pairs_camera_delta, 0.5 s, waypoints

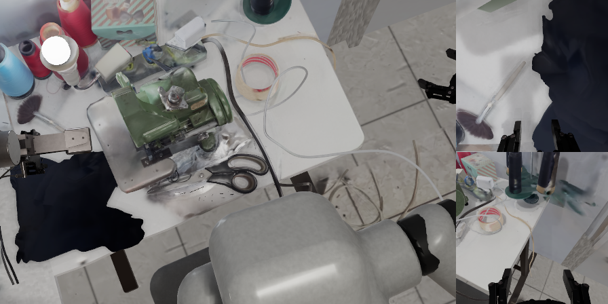R 375 -147 1160, -58 -41 70, 69 -70 15, 70. L -389 5 1351, 4 6 100, 14 99 -7, 42. Camera 1333, 0 -25 -97

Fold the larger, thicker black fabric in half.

L: position x=+0 y=+1 z=+3 grip=-19
